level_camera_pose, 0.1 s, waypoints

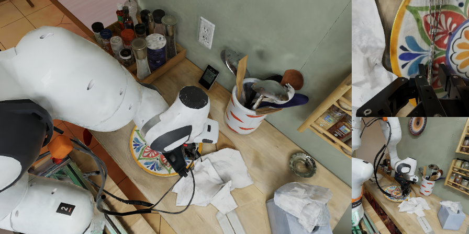R 35 792 300, -3 100 -1, -58 -1 81, 25. Camera 824, 1 87 49, 100 -1 0
R509698325497600499442499581025

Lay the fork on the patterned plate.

R509694325497600499442499581024
